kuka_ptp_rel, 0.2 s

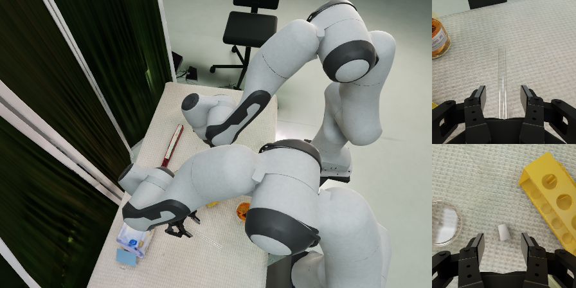R joints 25 15 -11 -132 3 130 132, 430 -144 84, -30 -8 -95, -25 97 0, 44. L joints -17 32 8 -108 0 100 142, 450 197 81, -63 17 -76, 26 97 0, 44. Camera 319 378 1002, 12 -51 -85, -97 -24 0

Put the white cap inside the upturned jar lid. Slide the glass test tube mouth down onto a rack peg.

R: PTP_REL {A1 -0.18, A2 1.13, A3 0.81, A4 -0.44, A5 -1.62, A6 1.72, A7 -2.27}
R: GRIP(43.7)
L: PTP_REL {A1 0.09, A2 1.10, A3 -0.08, A4 -1.41, A5 -0.11, A6 2.53, A7 0.04}
L: GRIP(43.7)
